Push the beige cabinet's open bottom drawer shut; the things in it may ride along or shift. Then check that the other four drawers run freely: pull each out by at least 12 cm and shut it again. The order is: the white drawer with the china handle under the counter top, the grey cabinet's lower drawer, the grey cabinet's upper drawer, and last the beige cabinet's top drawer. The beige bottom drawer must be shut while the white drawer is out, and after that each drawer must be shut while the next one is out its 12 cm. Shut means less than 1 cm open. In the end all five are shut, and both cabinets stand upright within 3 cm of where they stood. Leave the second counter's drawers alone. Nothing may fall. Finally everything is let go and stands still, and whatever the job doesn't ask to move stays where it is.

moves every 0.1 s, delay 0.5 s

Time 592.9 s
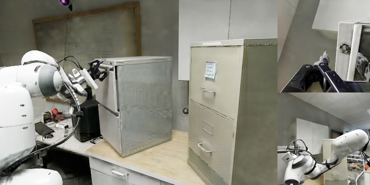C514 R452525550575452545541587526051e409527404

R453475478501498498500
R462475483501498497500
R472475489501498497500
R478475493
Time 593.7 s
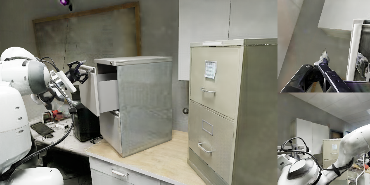C514 R427525535575452546541588526051e404522393

R483475497
R483475497
R492480502
R501486508
R506490511
R511495515
R521499521
R530503526
R542506534
R552508541
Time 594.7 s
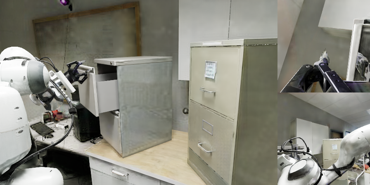C514 R427525535574451546541587526051e404522392

R559508546
R563508548499501503500
R559507546499501504500
R554507543499501504500
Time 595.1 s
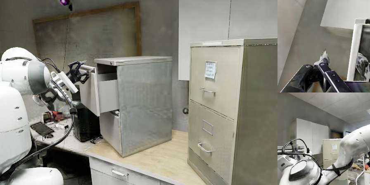C514 R430525537572448546544585528051e405523394

R544507537499501503500
R536507532499501503500
R528507528
R524507525499500503500
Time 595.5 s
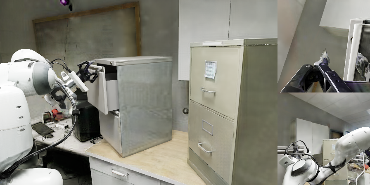C514 R441525544572447546545585528050e407524399

R521507523499499503500
R520507523499499503500
R520507522499499502500
R519507522
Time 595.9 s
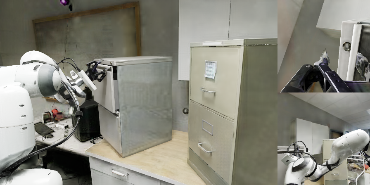C514 R451525549573448545544585527050e409526404

R519507522499499502500
R518506521498499503500
R518506521498498503500
R517506521498498503500
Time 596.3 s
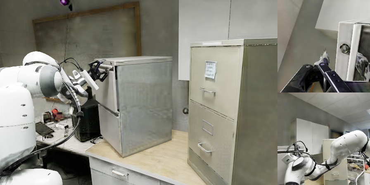C514 R454525551573448544544585527050e409528406

R514507518
R511508516
R506509513
R502510511
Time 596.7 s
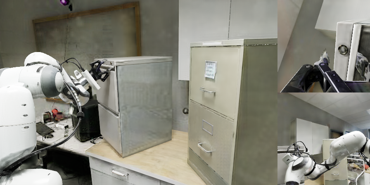C514 R456525552573448544544585527050e410528407

R499511509
R496512506
R493513504
R490512501
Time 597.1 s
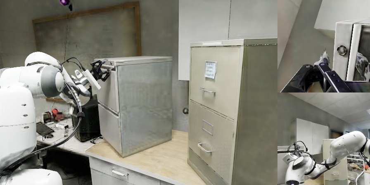C514 R456525553573448545544586527050e410528407

R488511498
R487510494
R486509491
R486508488
R491506490
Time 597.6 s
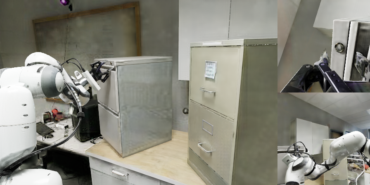C514 R455527553573449546543586527050e410528407

R496505492500501503500
R501504494500502503500
R503504495500502503500
R503504496500501503500
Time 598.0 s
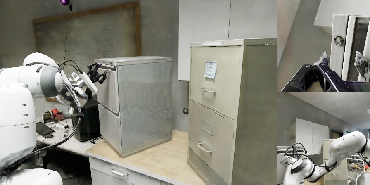C514 R450529552572448547544586527050e409528407

R503505497500501503500
R502503498
R501502499
hold
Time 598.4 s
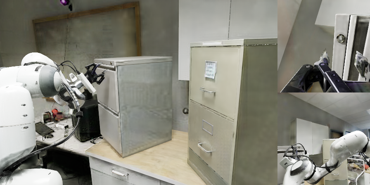C514 R448529551572448546544585527050e408527406

R502500500
R502500500
R502500500
hold
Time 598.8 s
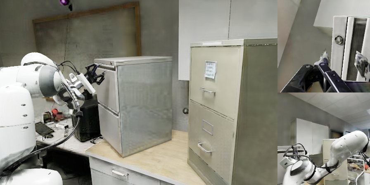C514 R448530550573449546543586527050e408527405

hold
hold
hold
hold
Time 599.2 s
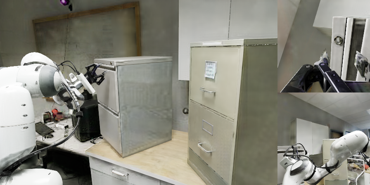C514 R449530550574450546542587527050e408527405

hold
R494500494
R488501487499501501500
R492504468499502503500
R499508452498504504500
R521512439497506506500
R539514432496507508500
R555515432496507509500
R565516435496507509500
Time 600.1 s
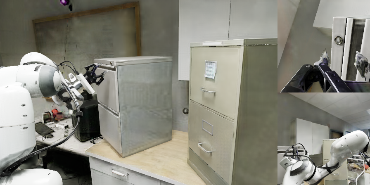C514 R447531549574450545542587527050e408526404

R570518442496506510500
R572519447496505510500
R572519452496505510500
R572518455496505510500
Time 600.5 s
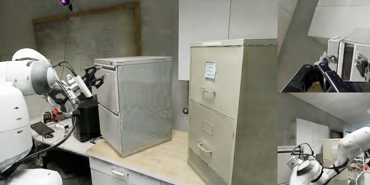C514 R453534533580456541538590522050e408522393

R573517458496505511500
R574516460497505511500
R575515463497505510500
R575515465497505510500
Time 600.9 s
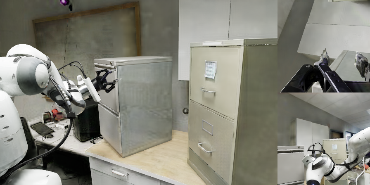C514 R475539515587464535532593516050e411519380

R576514468497504509500
R577513471497504508500
R579510475497504507500
R581507479498504507500
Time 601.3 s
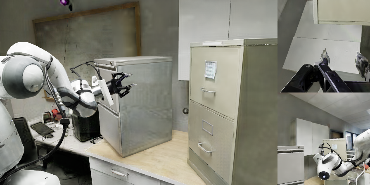C514 R501545499593476528522597510050e413518372

R584506485498503506500
R587507490497503505500
R591508494497503505500
R593508498496503504500
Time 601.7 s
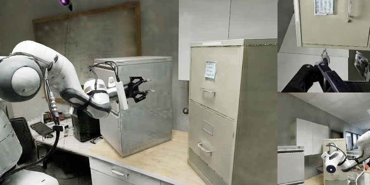C514 R521551487596485522514599506050e415518370

R589506504497502503500
R584505509497502502500
R572502515
R562501519498500501500
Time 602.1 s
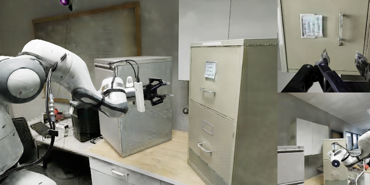C514 R547555474599495516504600504050e420519373

R548500521
R538498521
R528496519
R521496517
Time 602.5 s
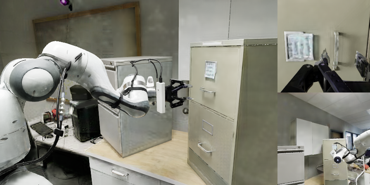C514 R567558469599499512500600502050e426521382

R516495515
R512496513
R510496512
R509497511
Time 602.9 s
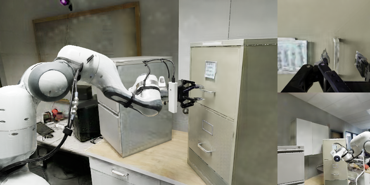C514 R580559471599501511499600501050e433525390

R509497511
R509497510
R508497509
R506497507
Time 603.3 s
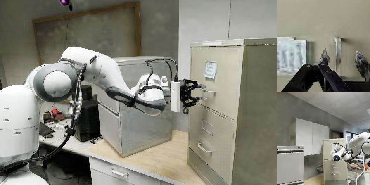C514 R581559472599501511499600501050e435526393

R503498505
R500498503
R499498500
R498499499
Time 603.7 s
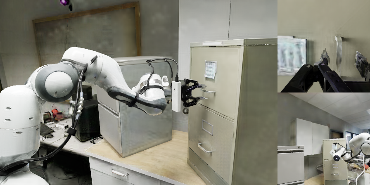C514 R583558473599501512499600501050e435527394

R498499498
R497500498
R497500499
R497500499
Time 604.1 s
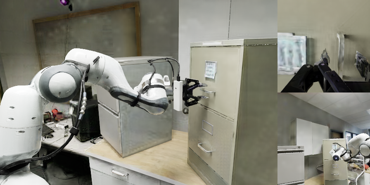C514 R584558475599500512500600501050e437528395

R503498500500500500475
R509497500500500500475
R509496500500500500460
R509498501500500500462
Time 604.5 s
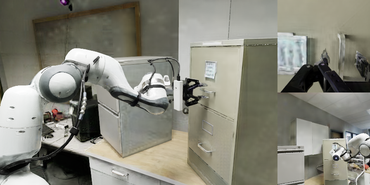C514 R584558475599500512500600500050e437528395

R507500502500500500471
R506502502500500500480
R506498502500500499488
R505497502500500499490
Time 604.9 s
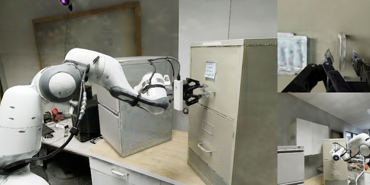C514 R585557475599500512500600500030e437528395

R505497502500500499490
R505497502500500499490
R505497502
R505497502
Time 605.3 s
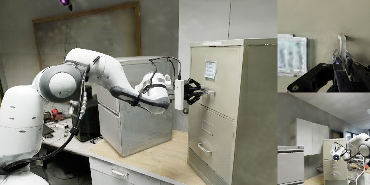C514 R585558475599501512499600500010e437528395

R505497502
R505497502
R500497501
R495497499
R485497496
R475497494
R458497489
R442497484
R425497479
R413497476
R410497475
R411497476
R419497478
R427497480
